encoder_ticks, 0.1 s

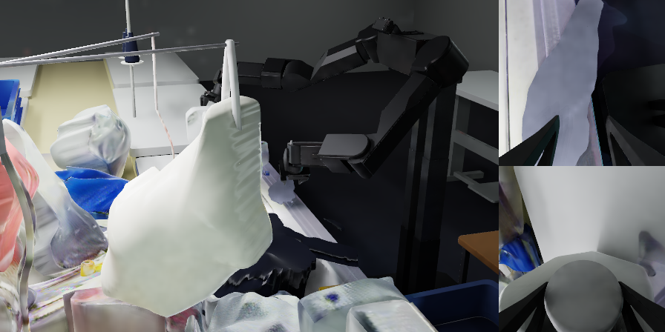R joints -56 38 6 -30 -70 -52 68, 551 -561 186, 44 25 -86, -89 1 -46, 71. L joints 45 -9 -77 69 37 -40 -39, 353 -117 50, -12 -57 -81, -98 19 1, 49. Camera 1052 1840 859, -25 -91 -34, -96 27 0
1406,2486,2112,1705,1255,1461,2820,71,2559,1948,1169,2828,2473,1590,1600,49

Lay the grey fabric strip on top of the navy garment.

1406,2486,2112,1705,1255,1461,2820,63,2558,1951,1167,2823,2468,1588,1605,50
